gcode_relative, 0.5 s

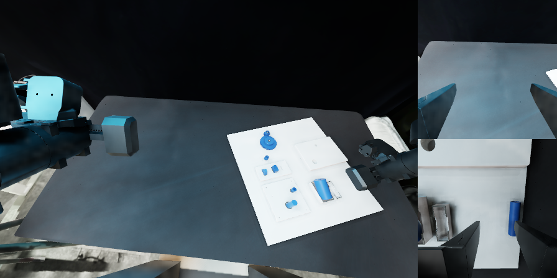R 350 -435 54, 11 3 -99, 28 -96 0, 39. L 352 243 282, 77 -2 -64, -2 -100 0, 85. Camera 159 27 541, 54 3 -84, 4 -100 0

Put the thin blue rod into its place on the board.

T1 G91 G1 X4.4 Y-18.4 Z-8.8 A0.0 B0.4 C0.0 S38.6
T2 G91 G1 X0.0 Y0.0 Z0.0 A0.0 B0.0 C0.0 S86.0
